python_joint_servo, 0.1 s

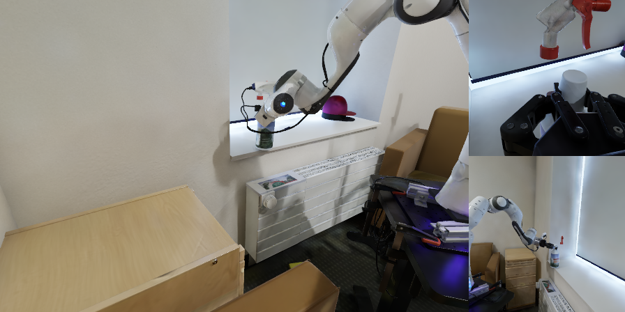R joints -7 36 -13 -104 -103 129 -41, 658 -385 245, 27 -93 -25, -96 -28 1, 35. Camera 509 762 486, 24 -89 -39, -97 -26 0
arm.servo_j([-0.116, 0.623, -0.224, -1.821, -1.791, 2.251, -0.712])
arm.gripper.move(0.035)

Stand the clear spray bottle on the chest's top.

arm.servo_j([-0.113, 0.573, -0.225, -1.847, -1.785, 2.262, -0.737])
arm.gripper.move(0.000)
